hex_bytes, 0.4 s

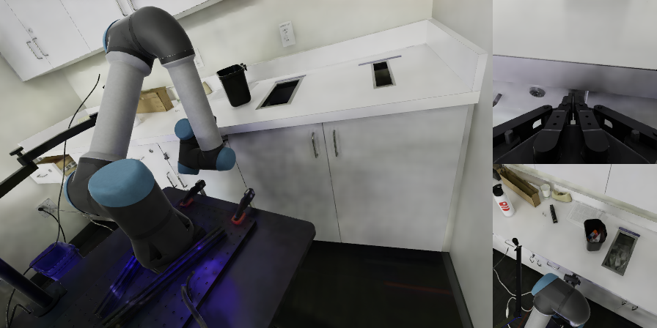R -259 450 972, 16 66 74, 98 0 -22, 1. Camera 371, -16 51 84, 95 30 0

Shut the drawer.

7EC8067FC7F87F5805FFE
